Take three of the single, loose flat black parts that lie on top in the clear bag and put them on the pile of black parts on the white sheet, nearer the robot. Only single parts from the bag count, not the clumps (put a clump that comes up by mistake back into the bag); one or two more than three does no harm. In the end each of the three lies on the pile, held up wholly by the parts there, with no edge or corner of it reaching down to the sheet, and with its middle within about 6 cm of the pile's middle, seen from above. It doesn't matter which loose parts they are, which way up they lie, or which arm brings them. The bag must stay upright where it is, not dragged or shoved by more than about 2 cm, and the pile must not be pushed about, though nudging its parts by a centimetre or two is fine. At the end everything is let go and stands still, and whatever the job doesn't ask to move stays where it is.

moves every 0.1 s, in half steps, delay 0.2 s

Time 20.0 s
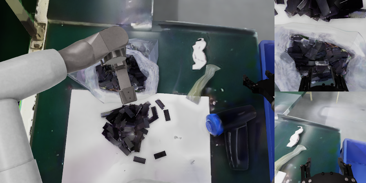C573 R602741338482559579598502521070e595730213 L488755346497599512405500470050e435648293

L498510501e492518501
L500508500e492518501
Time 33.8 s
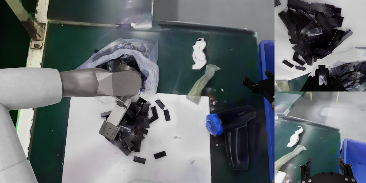C573 R602741338482559579598502521070e595730213 L503752315506599511413500549016e428649291

L509530451500506500494e503526507
L503536469498504501494e503530507
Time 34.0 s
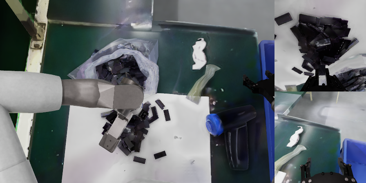C573 R602741338482559579598502521070e595730213 L505753306507599511415500553016e428649291

L504532477497504499494
L502526488
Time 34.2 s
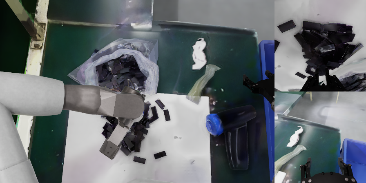C573 R602741338482559579598502521070e595730213 L505756302506599511416500554016e429651292

L500522489
L502518493
